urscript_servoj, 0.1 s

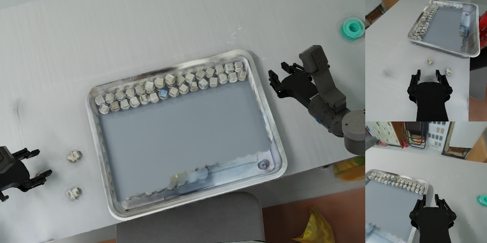R joints 46 74 -84 -109 71 4 -12, 455 -226 137, 73 39 -57, 47 -89 0, 29. L joints 37 53 -16 -90 -23 -7 -61, 292 343 74, 39 -67 -63, -87 -50 0, 51. Camera 127 22 1134, 22 -2 -98, -8 -100 0
servoj([0.7960, 1.2915, -1.4706, -1.9098, 1.2439, 0.0646, -0.2099]) # right
rq_move(152) # right
servoj([0.6522, 0.9321, -0.2793, -1.5695, -0.4004, -0.1215, -1.0565]) # left
rq_move(77) # left

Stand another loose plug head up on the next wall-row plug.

servoj([0.7874, 1.3286, -1.4671, -1.9365, 1.2666, 0.0506, -0.2368]) # right
rq_move(153) # right
servoj([0.6297, 0.9491, -0.2541, -1.5159, -0.3907, -0.1762, -1.0935]) # left
rq_move(80) # left
